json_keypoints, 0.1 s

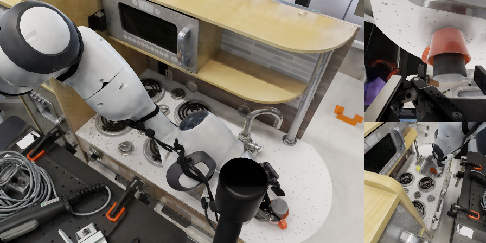R 570 -399 58, 19 -67 -72, 96 27 0, 69. Camera 153 -405 812, 51 38 -77, 60 -80 0
{"arm": {"points": [547.4, -318.7, 144.5, 526.7, -411.0, 58.1, 612.7, -386.9, 58.0]}}

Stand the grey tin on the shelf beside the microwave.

{"arm": {"points": [547.4, -318.8, 144.6, 528.6, -410.6, 58.3, 611.1, -387.4, 58.2]}}
